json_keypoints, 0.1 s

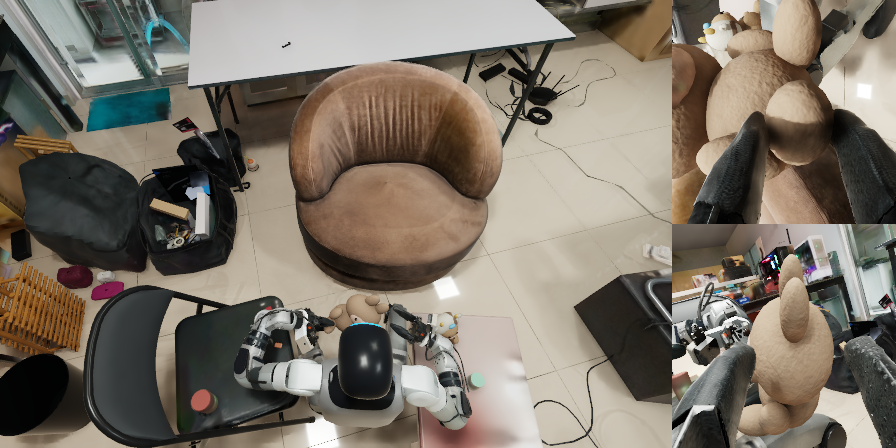R 208 -113 580, 37 87 34, 91 -26 -32, 50. L 193 100 528, 12 -77 -63, -10 62 -78, 29. Camera -171 46 1637, 56 3 -82, 5 -100 -1
{"right": {"points": [164.2, -216.7, 538.8, 176.4, -103.9, 591.2, 239.8, -121.9, 568.9]}, "left": {"points": [178.2, 192.4, 604.2, 190.6, 115.7, 509.5, 195.3, 85.2, 547.4]}}

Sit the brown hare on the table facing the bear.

{"right": {"points": [165.3, -215.9, 541.5, 176.6, -103.4, 594.4, 239.8, -121.0, 573.4]}, "left": {"points": [178.0, 191.6, 605.3, 191.8, 105.3, 522.5, 193.7, 92.9, 538.1]}}
